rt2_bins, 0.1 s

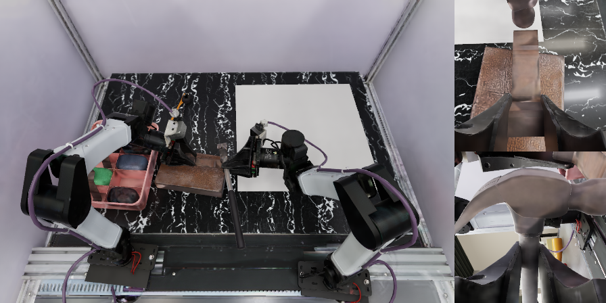R 238 19 182, 3 100 -7, -3 -7 -100, 17. L 277 131 138, -1 -93 -38, -100 -2 8, 29. Camera -107 -28 852, 50 7 -86, 11 -99 -1

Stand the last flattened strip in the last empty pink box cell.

0 135 135 119 106 115 123 255 125 140 136 144 140 146 255
